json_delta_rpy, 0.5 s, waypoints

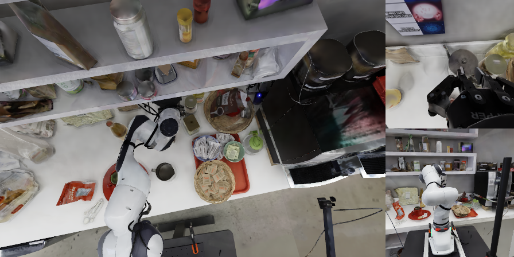R 857 -102 189, 57 -2 -82, -5 -100 0, 30. Camera 456 -149 1209, 25 -4 -97, -15 -99 1

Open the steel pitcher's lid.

{"arm": {"position": {"x": 17.4, "y": 3.5, "z": -18.6}, "rotation": {"roll": -0.1, "pitch": 0.0, "yaw": 0.2}, "grip": 0.34}}
